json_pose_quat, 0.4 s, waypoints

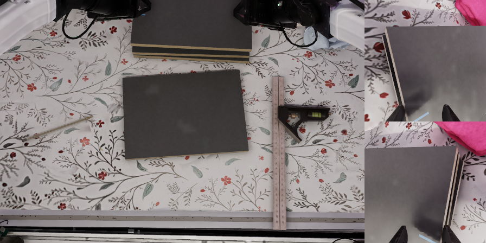R 476 -116 66, 37 51 -78, 14 -86 -50, 40. L 482 103 75, 31 -53 -79, -22 -85 48, 40. Camera -7 -1 875, 30 1 -95, 1 -100 -1
{"right": {"position": [0.476, -0.116, 0.066], "rotation": [0.267, -0.942, -0.017, -0.201], "gripper": 0.040}, "left": {"position": [0.482, 0.103, 0.075], "rotation": [0.269, 0.943, -0.065, 0.184], "gripper": 0.040}}

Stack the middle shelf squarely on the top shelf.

{"right": {"position": [0.461, -0.089, 0.067], "rotation": [0.310, -0.928, -0.054, -0.198]}, "left": {"position": [0.472, 0.075, 0.061], "rotation": [0.322, 0.924, -0.099, 0.181], "gripper": 0.039}}
